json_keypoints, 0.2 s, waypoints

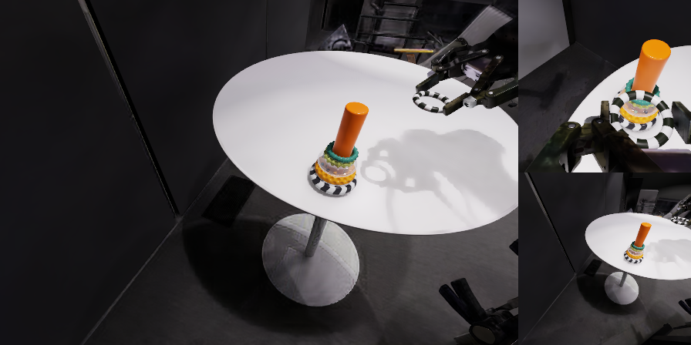R 515 94 215, 15 80 -58, 99 -16 2, 60. Camera 294 519 431, 62 -29 -73, -42 -91 0
{"arm": {"points": [497.1, -1.8, 284.6, 475.0, 100.8, 213.9, 554.2, 87.5, 215.6]}}

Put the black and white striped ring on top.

{"arm": {"points": [520.6, 33.3, 298.1, 518.4, 133.3, 228.8, 557.9, 126.0, 228.7]}}
